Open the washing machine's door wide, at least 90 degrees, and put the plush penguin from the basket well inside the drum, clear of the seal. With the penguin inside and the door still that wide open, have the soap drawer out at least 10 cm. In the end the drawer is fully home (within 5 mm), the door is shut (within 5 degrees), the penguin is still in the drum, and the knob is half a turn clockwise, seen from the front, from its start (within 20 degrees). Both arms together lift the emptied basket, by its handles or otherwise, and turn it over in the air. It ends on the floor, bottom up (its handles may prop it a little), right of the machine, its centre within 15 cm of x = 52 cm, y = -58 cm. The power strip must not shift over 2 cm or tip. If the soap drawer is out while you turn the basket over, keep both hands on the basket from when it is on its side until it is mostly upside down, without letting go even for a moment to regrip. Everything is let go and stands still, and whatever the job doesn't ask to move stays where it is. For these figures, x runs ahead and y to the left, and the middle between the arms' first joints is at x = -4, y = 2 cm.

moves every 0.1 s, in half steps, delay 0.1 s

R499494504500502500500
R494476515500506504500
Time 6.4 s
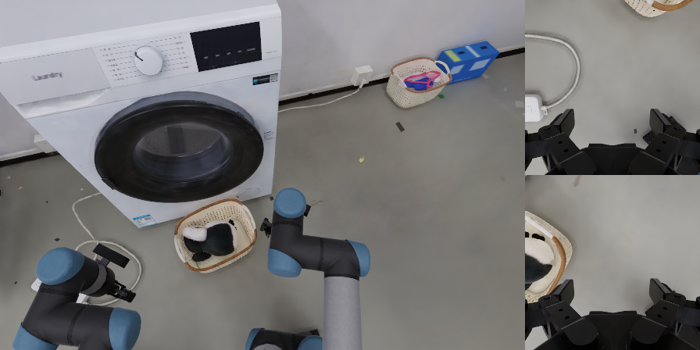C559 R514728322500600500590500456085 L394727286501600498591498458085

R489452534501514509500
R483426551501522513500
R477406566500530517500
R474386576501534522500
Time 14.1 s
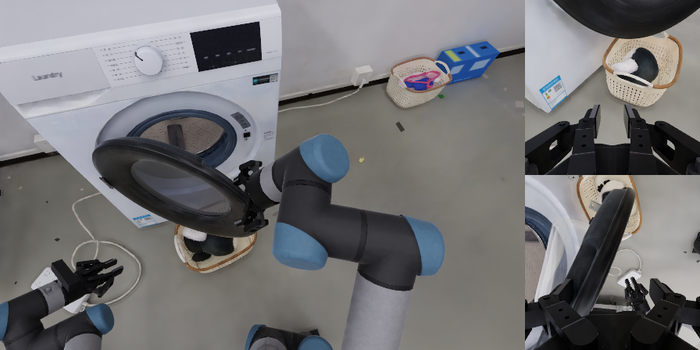C559 R482652320447584514510522403085 L384733305554561558576495435028

R488500464 L496504505507500494500
R486500463 L496504505507502494500
R488500464 L496504505506502496500
R488500464 L497506503506502496500
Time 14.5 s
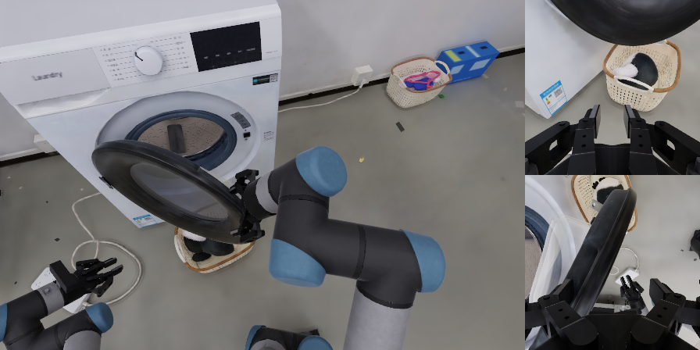C559 R480652314447584514509522403085 L383733306556556560575495434028

R487500465 L496504505506502496500
R485500467 L496504505504502495500
R483500466 L496504505506502496500
R484500464 L494502504507500494500
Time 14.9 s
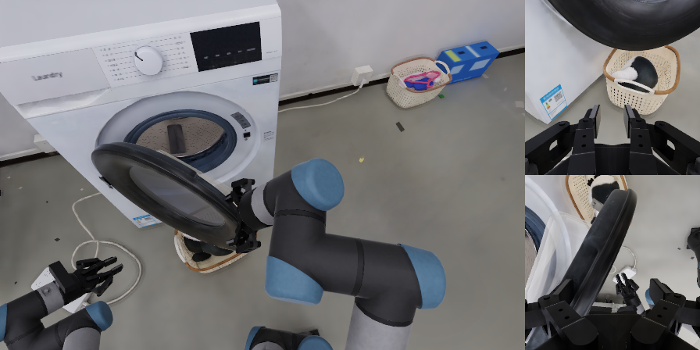C559 R478652309447584514509522403085 L383733307559553561574496433028

R484500464 L494502504507502494500
R485500465 L496502505507502494500
R485500467 L496504505506502496500
R487500467 L496504505506500496500
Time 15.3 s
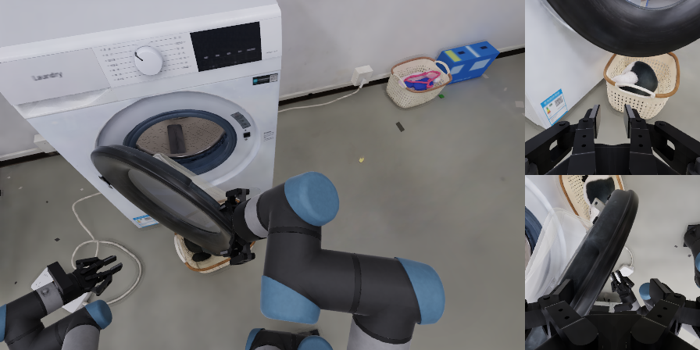C559 R476652303447583514509522403085 L382734308561548563573496432028

R484502468 L496504505506502496500
R484502468 L496504505507502494500
R482500468 L496504505507502494500
R482500468 L494502504506500496500
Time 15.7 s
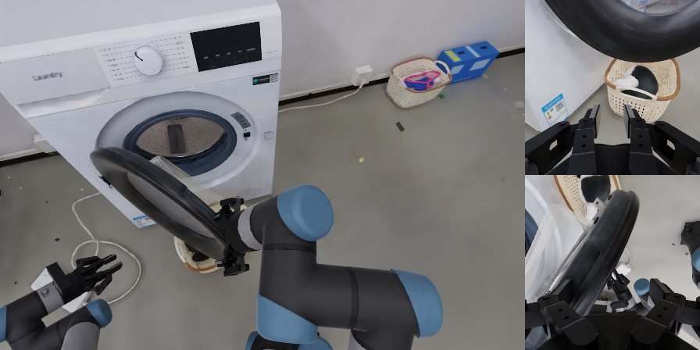C559 R473652298447583514509522403085 L382734309563544564572497431028

R482500468 L496502505506502496500
R482502468 L496504505506502496500
R482500468 L496504505507502494500
R481500470 L494502504506500496500
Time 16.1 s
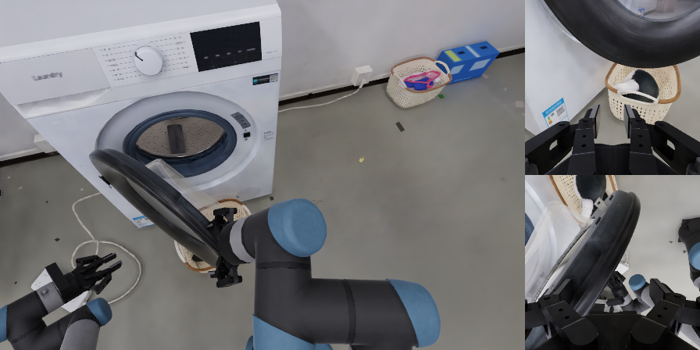C559 R470652293447583514509522403085 L381734310565540565571498430028

R481500470 L495502502507502494500
R481502470 L497504503507502494500
R480502469 L496504505507502494500
R479500471 L496504505506500496500
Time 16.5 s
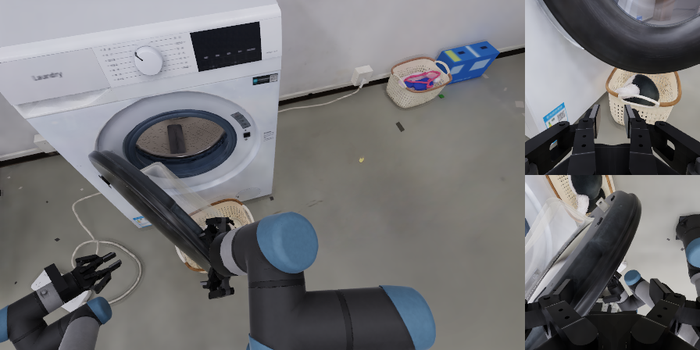C559 R466652288447583514509522403085 L381734311567535566571499429028

R479500471 L496504505506502496500
R481500471 L496502505506502496500
R481502471 L496502505507502494500
R481502471 L494502504507500494500
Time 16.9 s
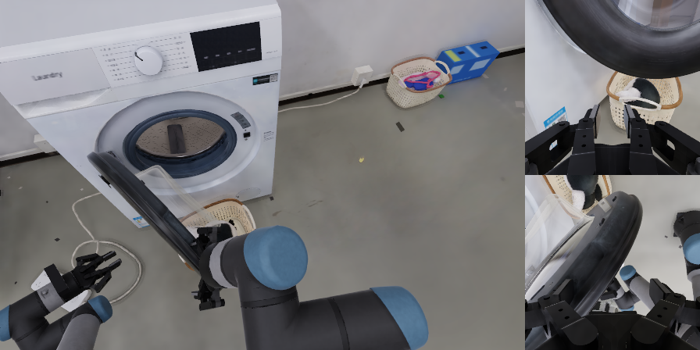C559 R463652284447584514510522403085 L380735312568530566570500428028

R480502473 L495502502
R478500473
R478500473
R476500472
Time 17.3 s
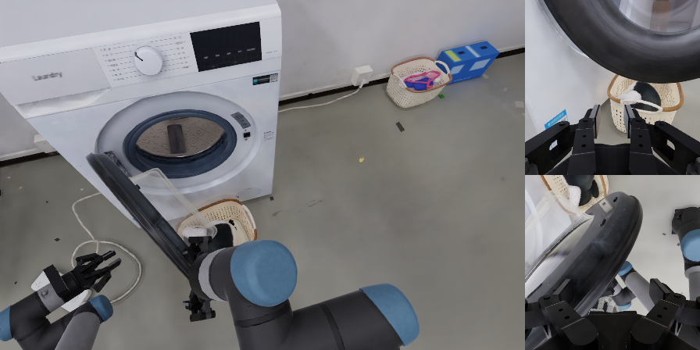C559 R459652279447584514510522403085 L380735312569527567570500428028

R477502475
R475502476
R477502476
R477502476
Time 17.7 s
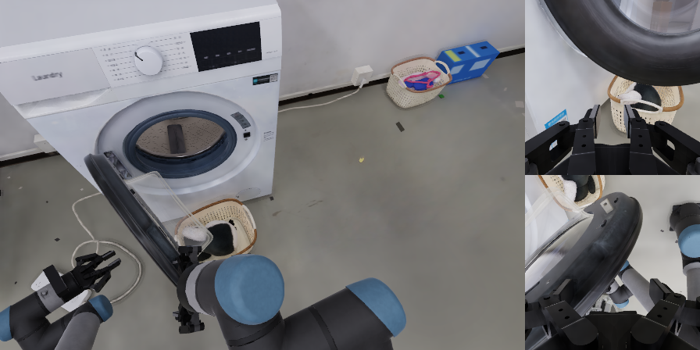C559 R455652275447584514510522403085 L380735312569527567570500428028

R477502476
R476502478
R473502479
R473502479
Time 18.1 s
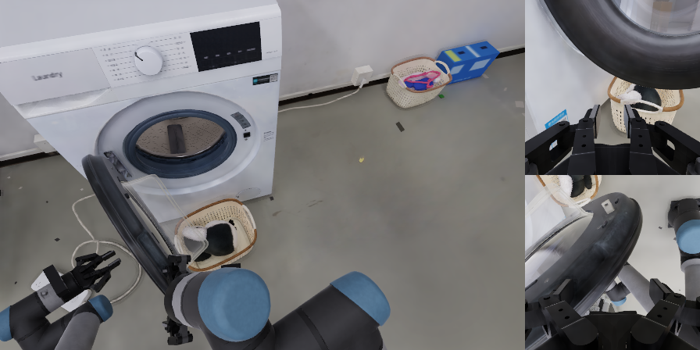C559 R450652271447584514510522403085 L379735312569527567570500428028

R473502479
R474500478
R474500478
R473500479
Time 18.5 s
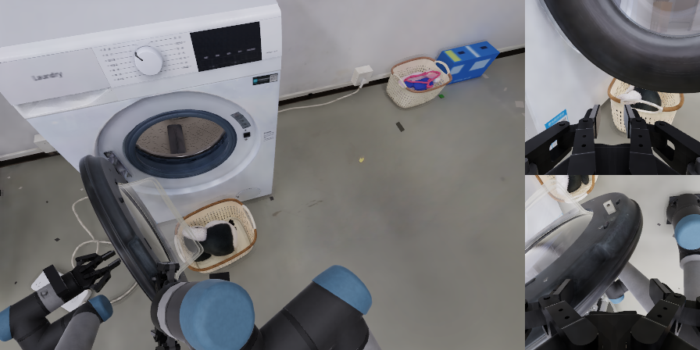C559 R446652267447584514510522403085 L379735312569527567570500428028

R473500481
R473500481
R473498481
R473498481
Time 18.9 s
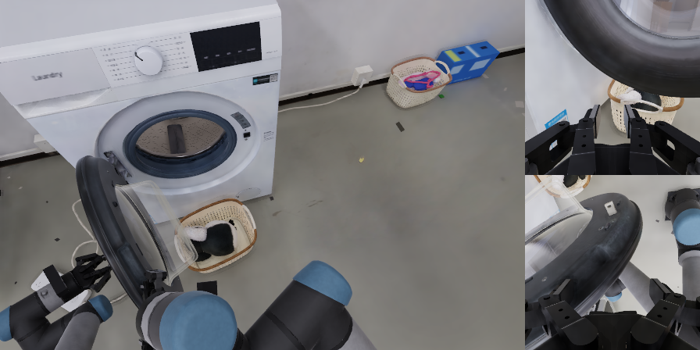C559 R441652264447584513510522403085 L379735312569527567570500428028

R471498481
R471498481
R471498481
R472498483
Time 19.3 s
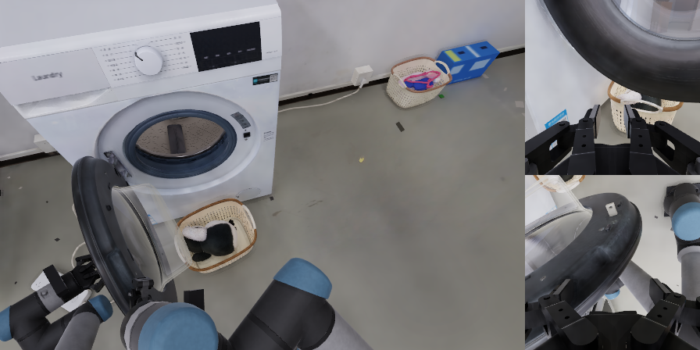C559 R436653260447584513510522403085 L379735312569527567570500428028

R472496483
R471496485
R470496484
R470498484
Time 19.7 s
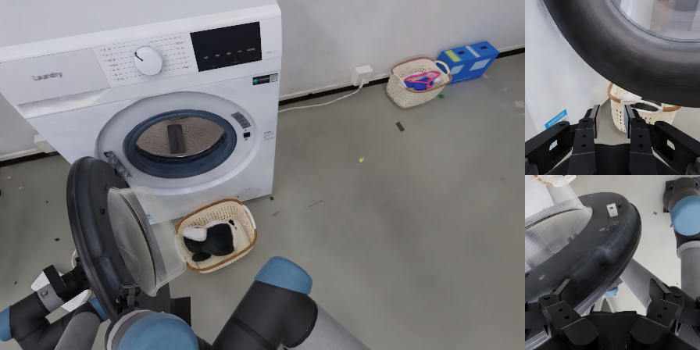C559 R431653258447584513510522403085 L379735312569527567570500428028

R470496484
R470496484
R470496484
R471498485
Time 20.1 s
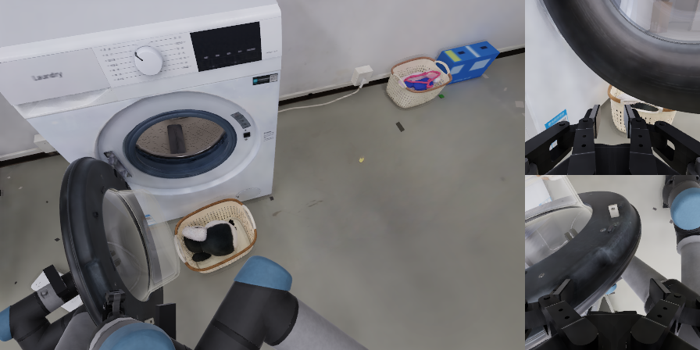C559 R425653255447584513510522403085 L379735312569527567570500428028

R471496487
R471496487
R468496488
R468496488
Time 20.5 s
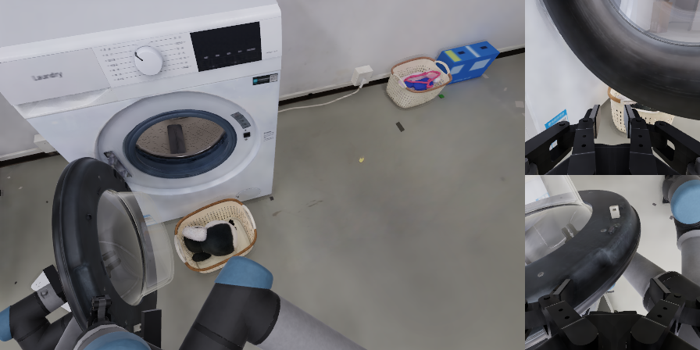C559 R420653253447584513510522403085 L379735312569527567570500428028

R466496487
R469496486
R471496487
R472496490
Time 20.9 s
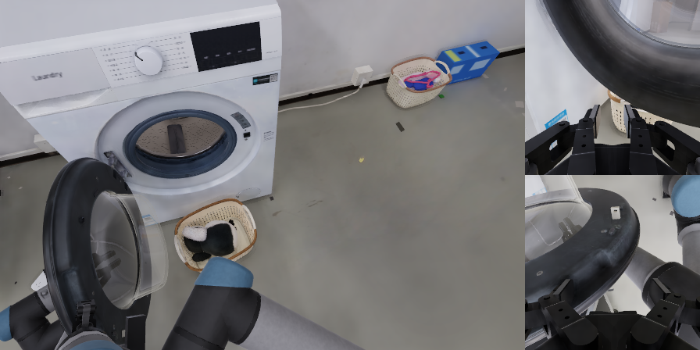C559 R414653251447584513510522403085 L379735312569527567570500428028

R479496492
R493488495
R505480498
R509476499
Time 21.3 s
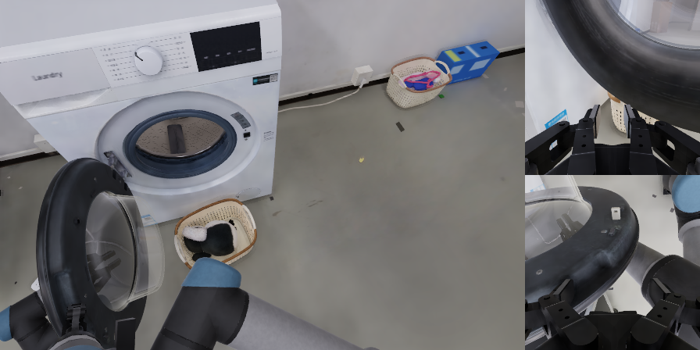C559 R412652250447584513510522403085 L379735312569527567570500428028

R506478500
R504484501
R506486502
R508490501
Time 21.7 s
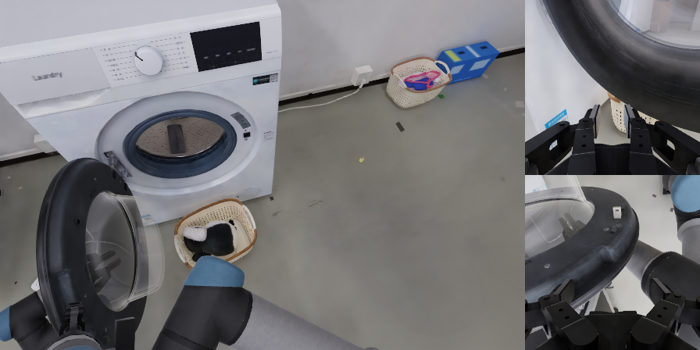C559 R413649250447584514510522403085 L379735312569527567570500428028

R510488502
R510488502
R510486502
R511486500
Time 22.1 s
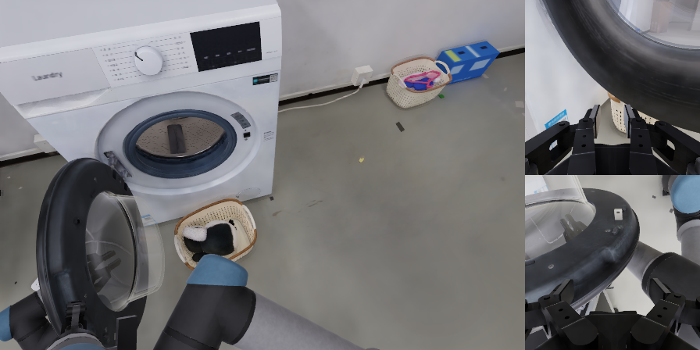C559 R414648251447584513510522403085 L379735312569527567570500428028

R509486499
R509488499
R508488501
R508490501
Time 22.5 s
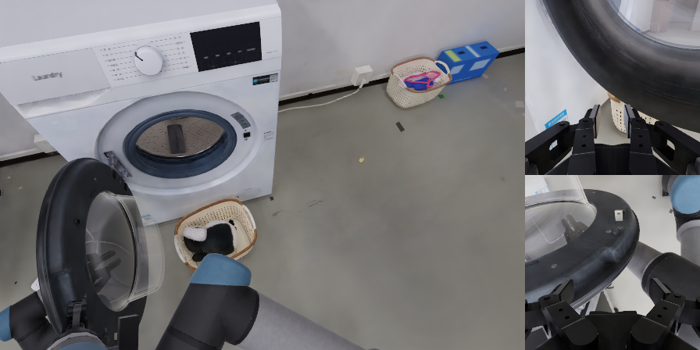C559 R415647251447584513510522403085 L379735312569527567570500428028

R506490500
R507490498
R507490498
R509490499
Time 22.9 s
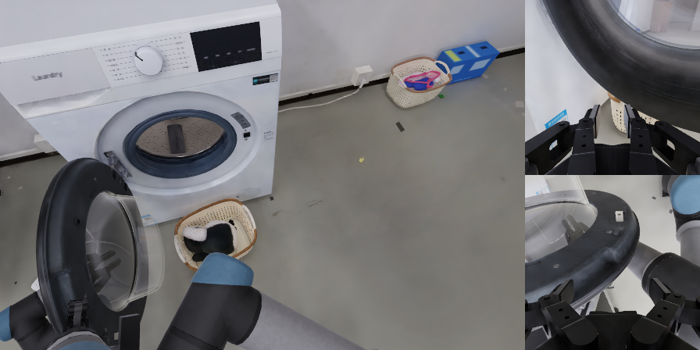C559 R416646251447584513510522403085 L379735312569527567570500428028

R508490501
R508488501
R506488500
R507490498
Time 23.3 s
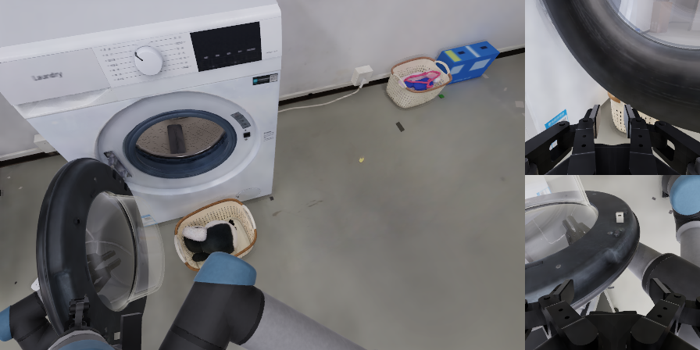C559 R416645251447584513510522403085 L379735312569527567570500428028

R507490498
R507492498
R504492500
R504494500
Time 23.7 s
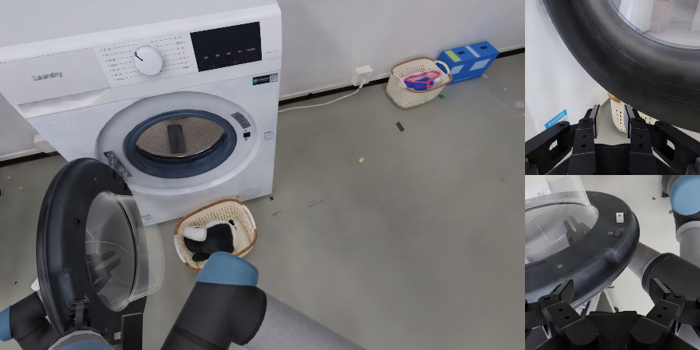C559 R417645251447584514510522403085 L379735312569527567570500428028

R504494500
R503496499
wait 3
R509504516501506498500
R529518564503516491500
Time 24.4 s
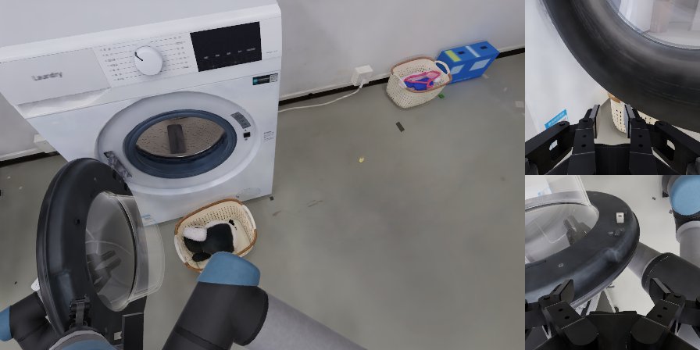C559 R417644251447584514510522403085 L379735312569527567570500428028

R567538625504532482500
R606554674506544472500
R646566693504554467500
R672568686501558464500
